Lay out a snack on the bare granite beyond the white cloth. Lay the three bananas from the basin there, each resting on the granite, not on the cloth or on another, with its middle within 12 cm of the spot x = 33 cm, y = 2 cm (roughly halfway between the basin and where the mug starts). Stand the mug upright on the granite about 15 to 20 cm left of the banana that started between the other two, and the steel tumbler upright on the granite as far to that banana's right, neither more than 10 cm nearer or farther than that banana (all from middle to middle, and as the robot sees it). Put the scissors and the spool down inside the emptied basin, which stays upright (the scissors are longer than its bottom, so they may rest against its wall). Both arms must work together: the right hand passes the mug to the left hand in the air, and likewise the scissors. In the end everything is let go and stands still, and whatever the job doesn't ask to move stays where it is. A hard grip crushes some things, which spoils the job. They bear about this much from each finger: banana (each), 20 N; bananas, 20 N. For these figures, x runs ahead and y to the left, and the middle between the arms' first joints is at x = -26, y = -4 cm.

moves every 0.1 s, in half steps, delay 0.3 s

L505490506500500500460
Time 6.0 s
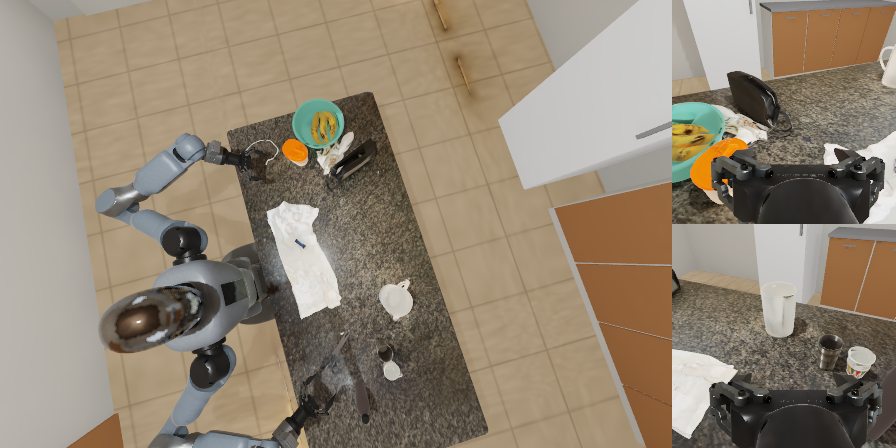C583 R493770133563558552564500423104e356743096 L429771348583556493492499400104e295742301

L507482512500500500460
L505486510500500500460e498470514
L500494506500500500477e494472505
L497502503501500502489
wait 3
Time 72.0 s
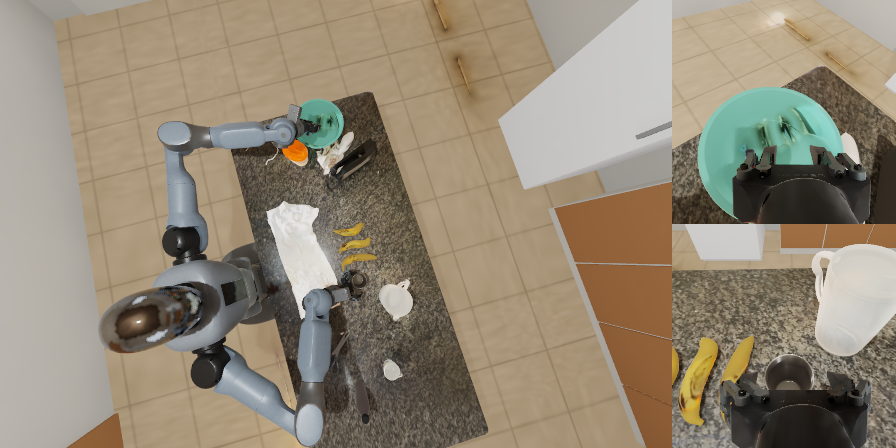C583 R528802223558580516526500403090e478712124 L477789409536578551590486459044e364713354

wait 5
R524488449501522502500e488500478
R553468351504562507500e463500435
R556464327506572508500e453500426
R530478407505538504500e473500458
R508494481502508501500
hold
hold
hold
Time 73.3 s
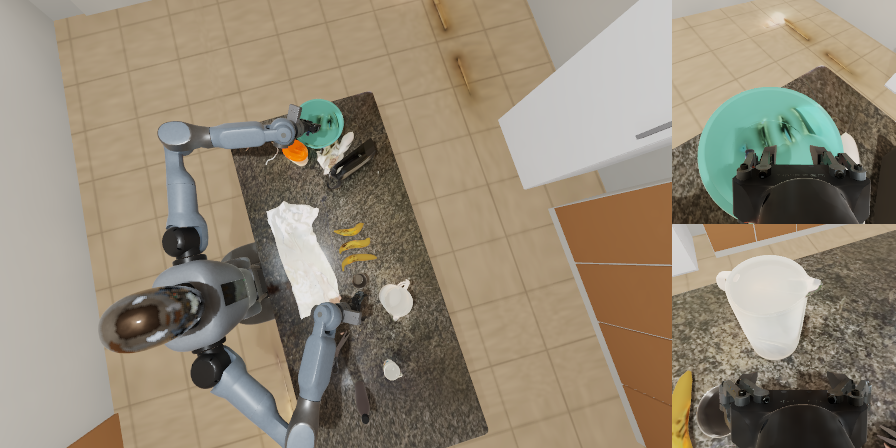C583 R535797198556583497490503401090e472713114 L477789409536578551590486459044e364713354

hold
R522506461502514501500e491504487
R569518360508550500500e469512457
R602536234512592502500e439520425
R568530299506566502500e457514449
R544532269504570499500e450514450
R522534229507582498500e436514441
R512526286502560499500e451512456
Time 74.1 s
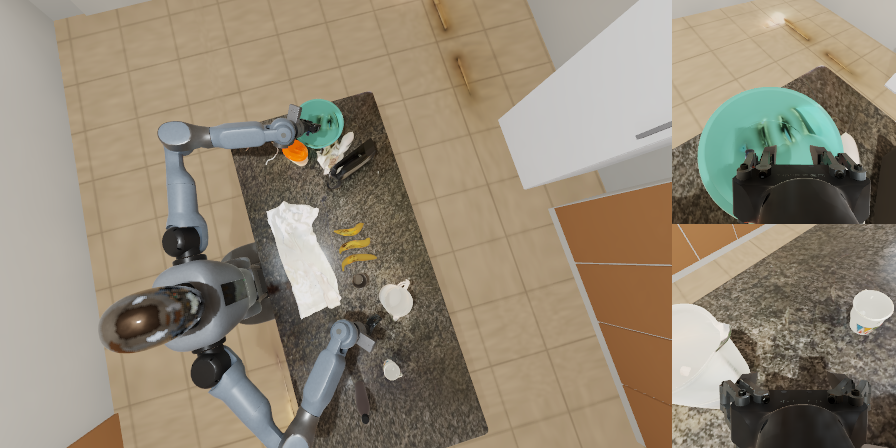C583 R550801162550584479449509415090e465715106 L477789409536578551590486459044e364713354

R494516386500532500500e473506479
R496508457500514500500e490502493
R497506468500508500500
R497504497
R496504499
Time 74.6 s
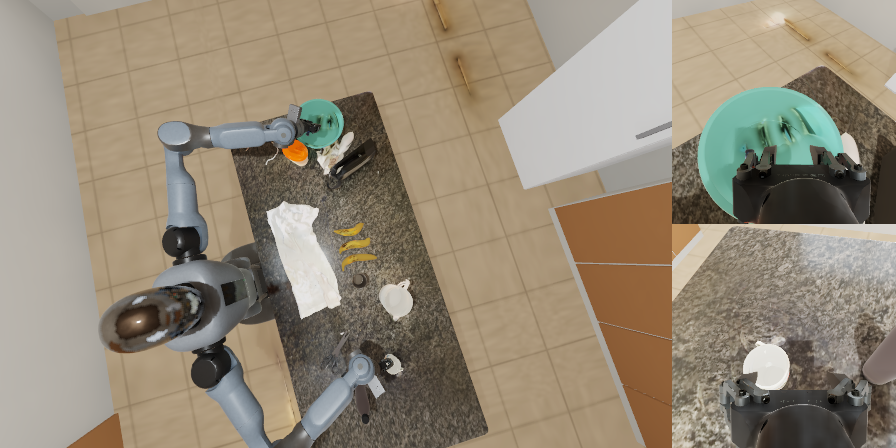C583 R553805123539584463419513443090e456717098 L477789409536578551590486459044e364713354

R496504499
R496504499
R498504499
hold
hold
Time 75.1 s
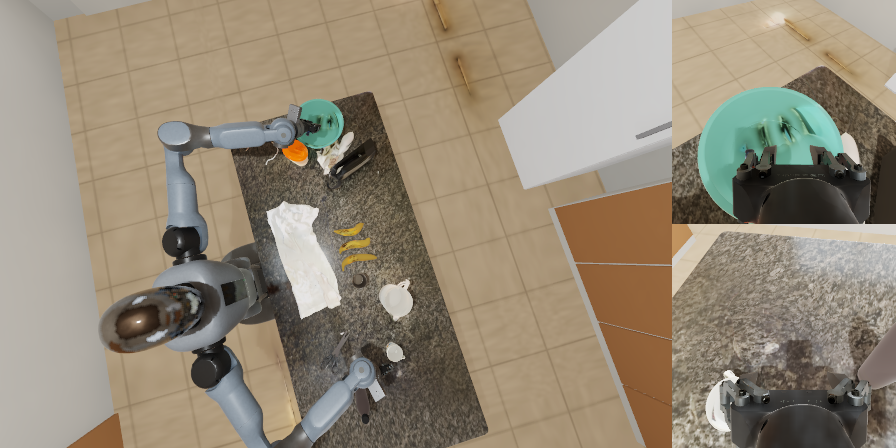C583 R552806122539584463418513444090e455717097 L477789409536578551590486459044e364713354

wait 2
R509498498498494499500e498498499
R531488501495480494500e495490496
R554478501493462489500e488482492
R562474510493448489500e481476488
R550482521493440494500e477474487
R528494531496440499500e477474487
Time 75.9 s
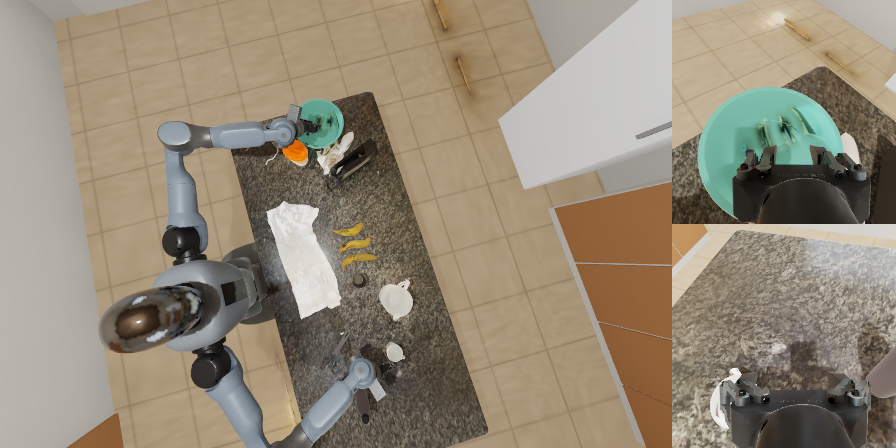C583 R559804124547582468429514431090e454715096 L477789409536578551590486459044e364713354

R503506532500444506500e475478486
R483514530501450511500e477482487
R477514520502464509500e482488490
R480510511502480507500e487492494
R493502502501492502500e494496498
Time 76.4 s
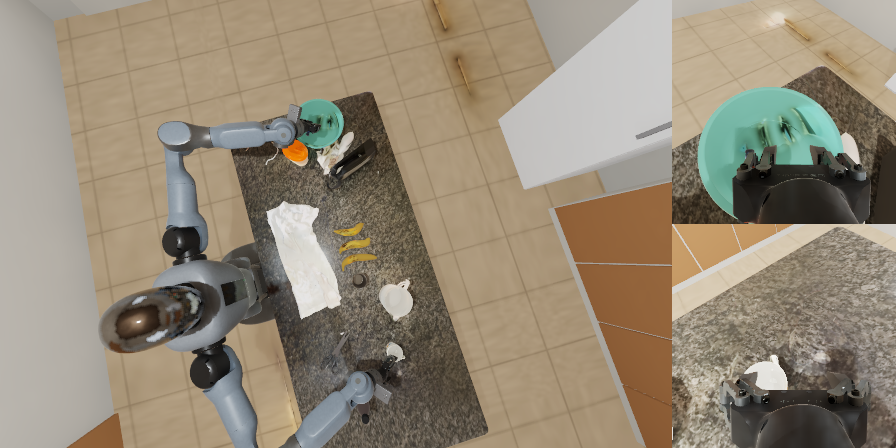C583 R563805133556583496474512404090e449710093 L477789409536578551590486459044e364713354

R502496499
R503496497
R501498496
R501498496
R501498496
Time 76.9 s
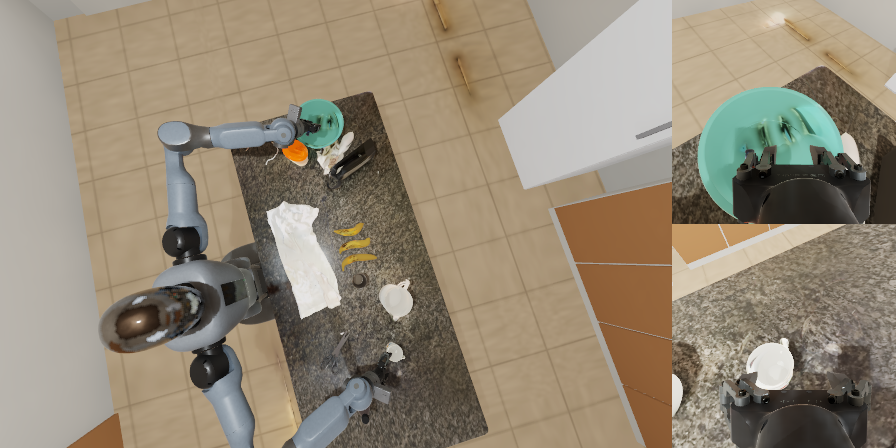C583 R561806135554584502483513402090e447709092 L477789409536578551590486459044e364713354

hold
hold
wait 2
R506508500500500500460
R511516499500500500460
R513524500498500501460
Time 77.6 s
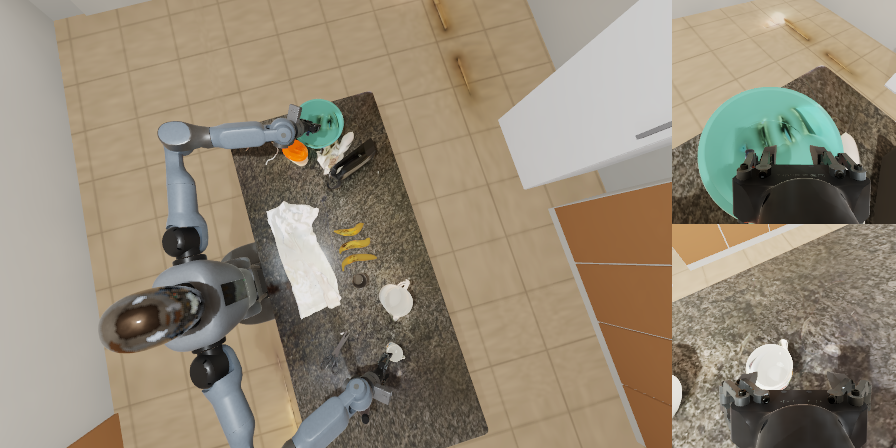C583 R561806134554584502483513402090e447708093 L477789409536578551590486459044e364713354

R511526499498502501475
R512524502500502500487
R513524500502500501495
R513524500
R511524497
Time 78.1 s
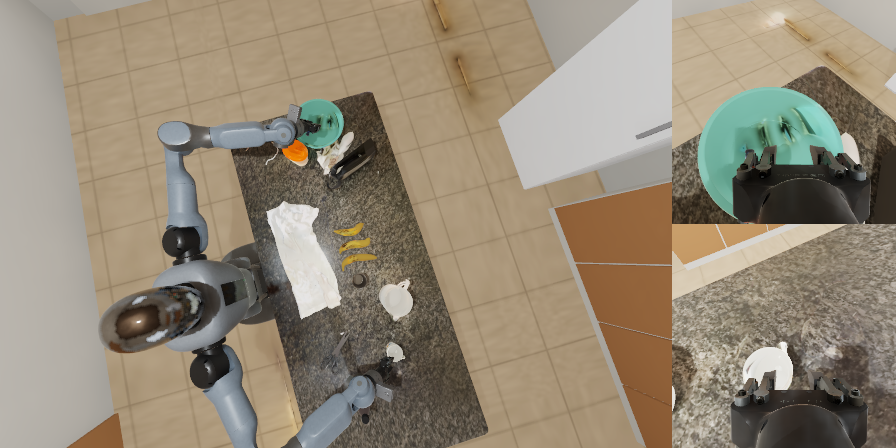C583 R564810134554584501483512402037e451708095 L477789409536578551590486459044e364713354

R511524499
R511524499
R508516500500502500463
R502508501499502502463
R499504502499500502475
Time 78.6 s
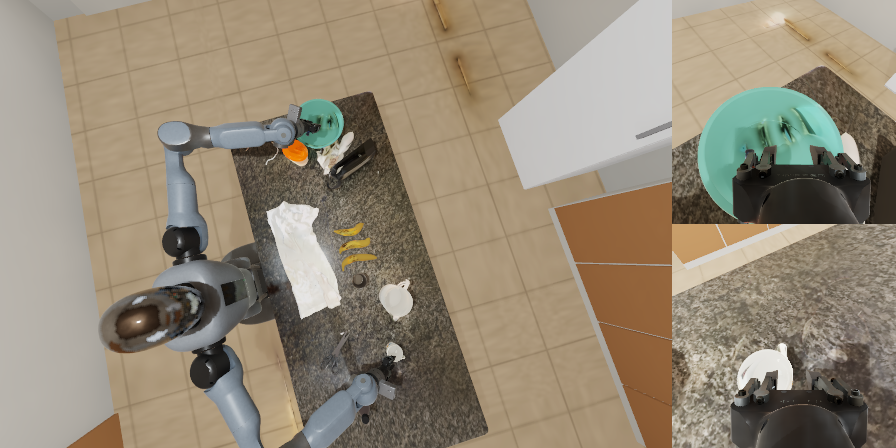C583 R567815134554584501483513402037e455708098 L477789409536578551590486459044e364713354

R499502502500500500494
R499502502500500500495
R499502502500500500495
R498490501
R498480501
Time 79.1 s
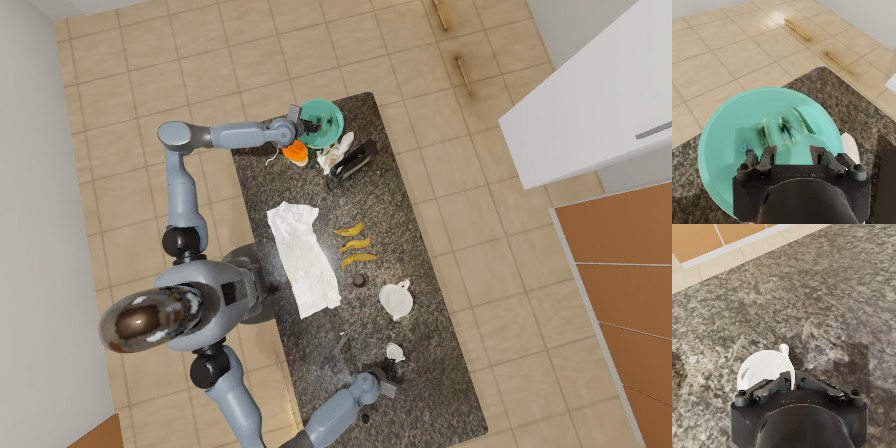C583 R568816134554584501482512402006e456708098 L477789409536578551590486459044e364713354

R501470502
R505464506
R506472508
R506484508
R503492505
R503492505
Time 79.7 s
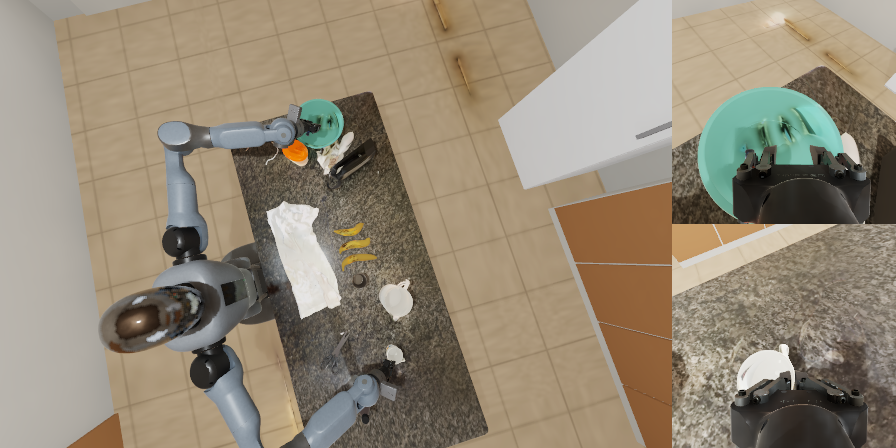C583 R567811133553585500482511402006e454708097 L477789409536578551590486459044e364713354

R505492506
R503494503
hold
hold
hold
hold
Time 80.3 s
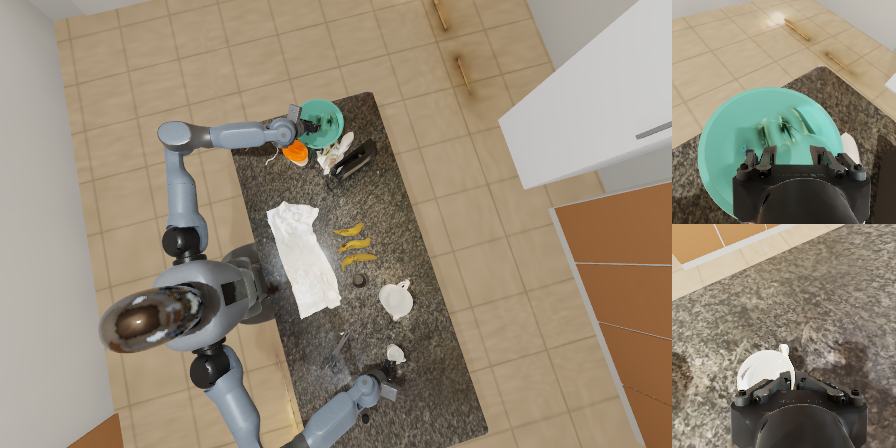C583 R567811134553585500482512402006e454707097 L477789409536578551590486459044e364713354

R490490526501496502495e498498499
R460464592506486508495e495496496
R422428669511472514495e489492495
R390396707511460514495e488488492
R371384695503454509495e486488492
R376396649497456503495e486490492
R415432589498468499495e489494495
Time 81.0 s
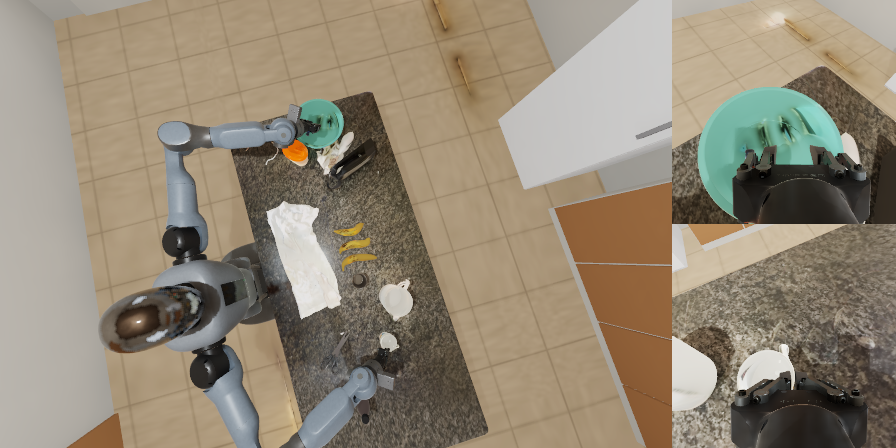C583 R553798161544589512497515401006e452706096 L477789409536578551590486459044e364713354

R463474535498486499495e495498496
R491498503
hold
R498504499
R498504499
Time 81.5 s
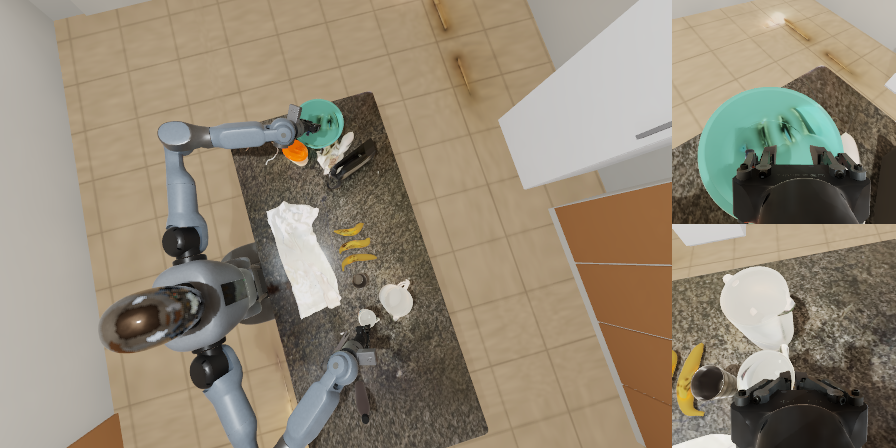C583 R536783181540589520518514403006e450704095 L477789409536578551590486459044e364713354

hold
hold
hold
hold
R499498525501496498495e512496510
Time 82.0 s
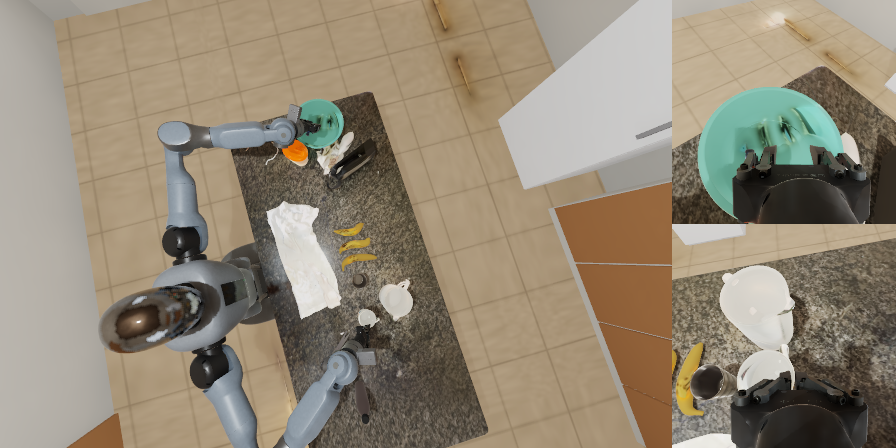C583 R536783181540590520518514403006e453703098 L477789409536578551590486459044e364713354

R492492589500484494495e544482536
R474486672500466487495e577468571
R440488728500454485495e597466600
R409498734503452489495e594474612
R396506701506456493495e576484602
R422506627503472497495e545494568
R466502552501488498495e518500530
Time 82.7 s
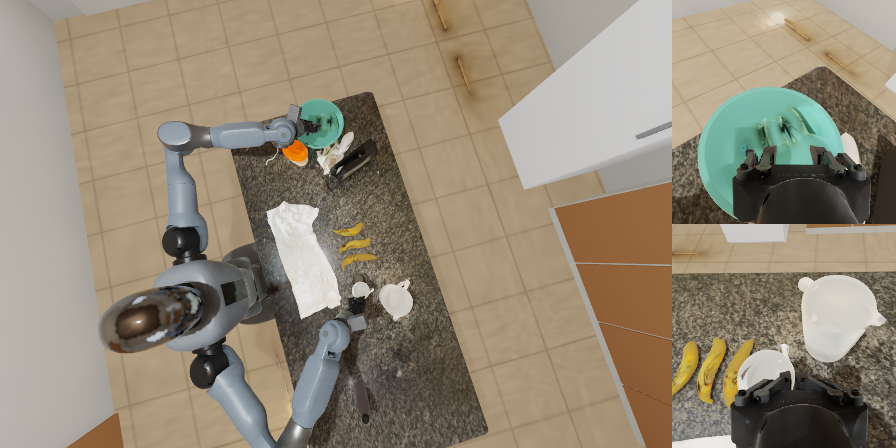C583 R526781223540586532546512412006e466699111 L477789409536578551590486459044e364713354

R495500509
hold
hold
hold
hold
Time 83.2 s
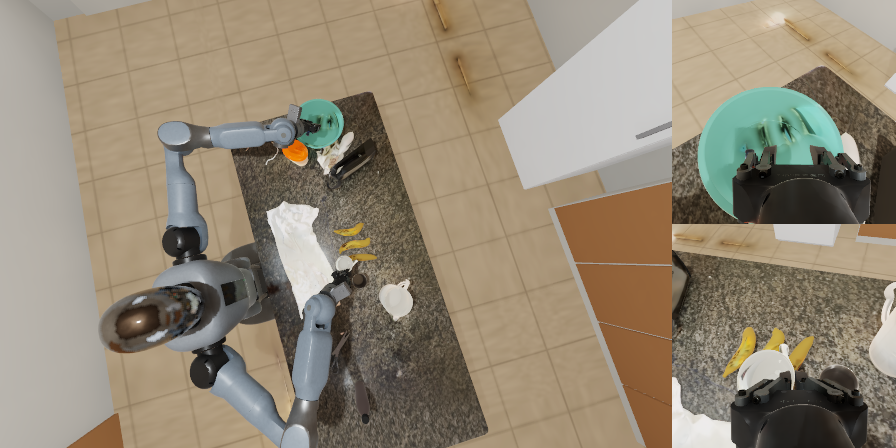C583 R516782239537585538557512419006e475697123 L477789409536578551590486459044e364713354

L517496484502508499500e504498501
L568484439510526495500e516494501
L630468366517554491500e533486501
L676458275522580488500e550480500
L674460197523598486500e561476499
L598482289511564493500e538486499
L566488252510568495500e540486497
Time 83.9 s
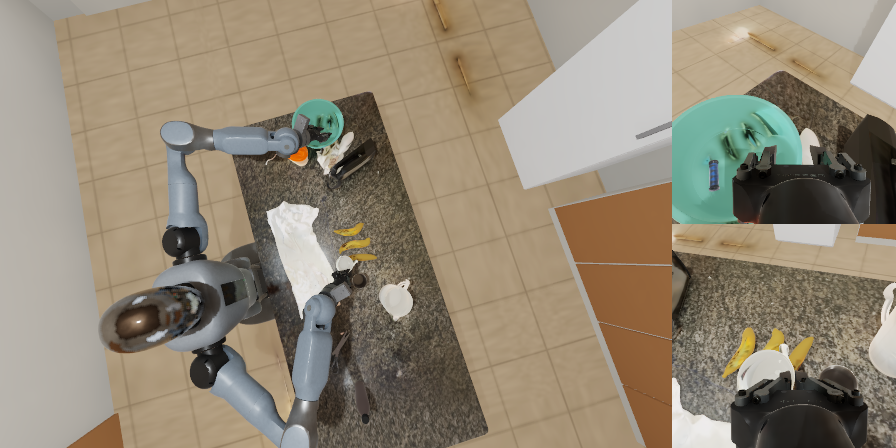C583 R516782239537584538557512419006e475697123 L500782386557569545570488430044e369711354

L554484157514596488500e556482494
L529490221506574493500e545484495
L475502240505570497500e538488492
L441500188509590492500e548486492
L441506257503566497500e540490493
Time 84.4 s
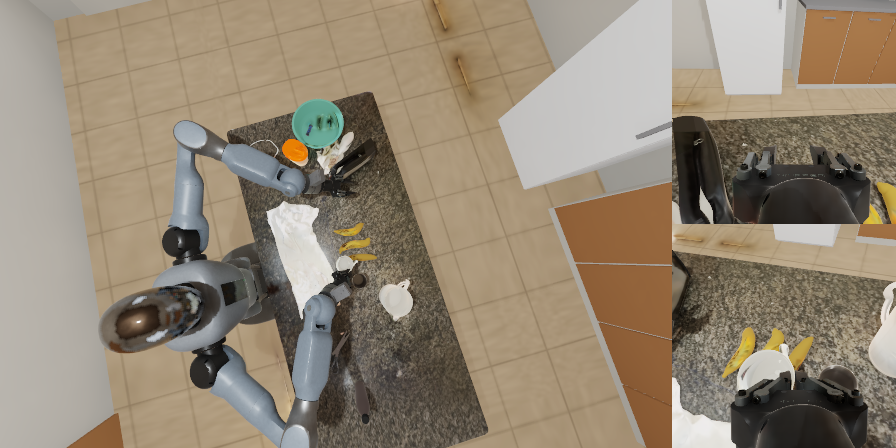C583 R516782239537584538557512419006e475697123 L520777317580560501506494400044e381706353

L421506316502552499500e529492492
L410504319503556497500e531492493
L412506340500548500500e529494492
L460506438499518502500e511498497
L489502486
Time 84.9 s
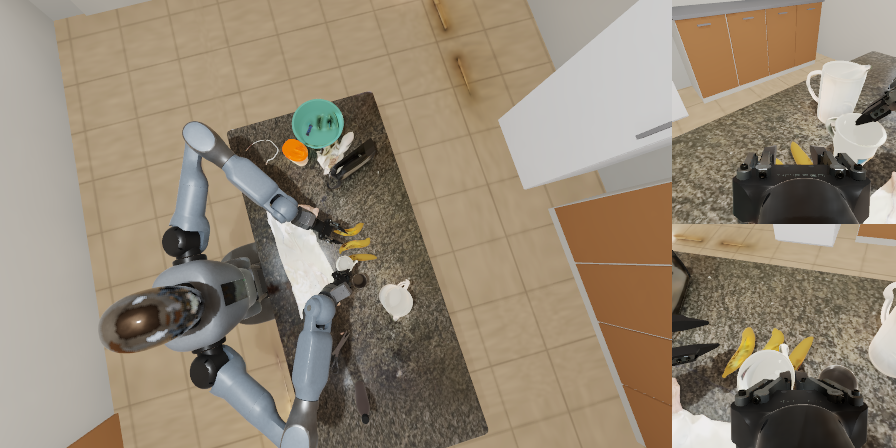C583 R516782239537584538557512419006e475697123 L505776260571556458449500414044e389704351

L497500495
L497500495
L497500495
L497500495
L497500497
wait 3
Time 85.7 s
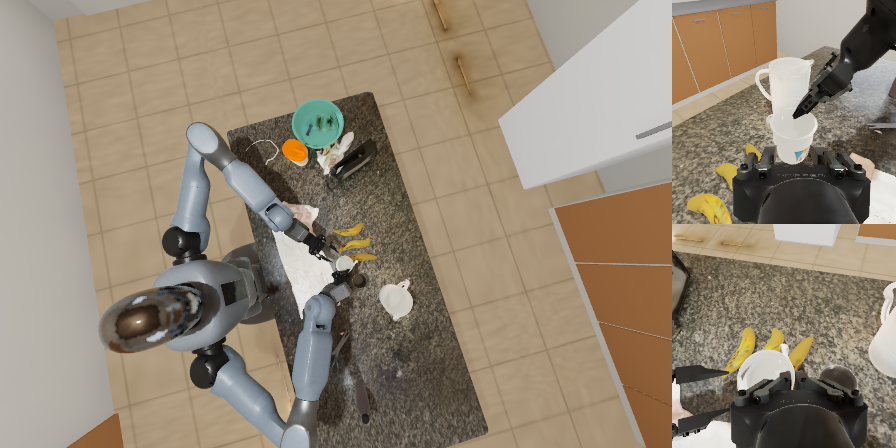C583 R516782239537584538557512419006e475697123 L500777253568557453443500418044e392703350

hold
L506506493500500500540
L514512489500500500540
L519516491500500500540
L521516494500498500521
L521514492502498501510
L519514491
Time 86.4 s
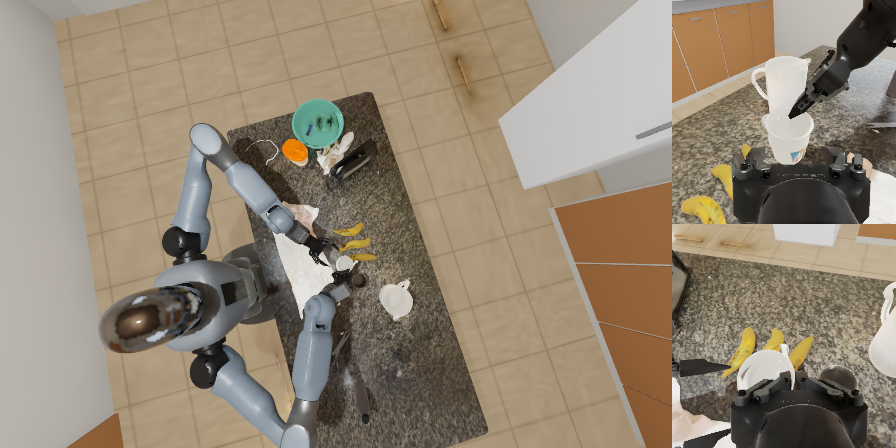C583 R516782239537584538557512419006e475697123 L501779250567557452442499418085e396703349

L523514492
Re497486503 L521516494
Re497484503 L521514494
L521514494
L521514492
